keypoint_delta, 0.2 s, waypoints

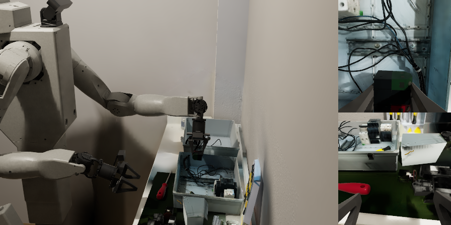R -128 765 1310, 93 36 -4, -5 2 -100, 90. L 126 764 1560, -5 95 -31, -99 -1 11, 40. Base. Camera 897, 0 34 94, 100 0 0

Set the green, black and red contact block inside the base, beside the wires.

R500500500500500496500500504 L506500508509502503496501506 B500500500
